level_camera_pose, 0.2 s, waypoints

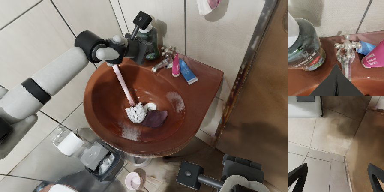R 95 477 22, 3 100 2, 38 -3 92, 89. L -69 455 472, 53 68 50, 68 2 -74, 0. Camera 559, -17 83 52, 98 20 0
R524619256503600502538497592089 L483614368553568550568502426000

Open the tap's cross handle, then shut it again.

L484616366554569548566500425000
